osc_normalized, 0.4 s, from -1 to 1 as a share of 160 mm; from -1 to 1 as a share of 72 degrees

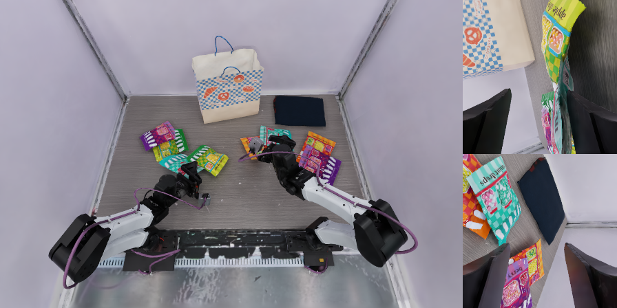R 337 -189 181, 93 11 -35, 37 -39 85, 60. L 264 149 101, 70 -60 -38, -33 19 -92, 61. Camera -165 -12 972, 50 1 -87, 0 -100 -2

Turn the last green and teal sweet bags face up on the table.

[0.000, 0.000, 0.000, 0.000, 0.000, 0.000, -0.35, -0.079, 0.080, 0.498, -0.153, 0.072, 0.087, -0.37]
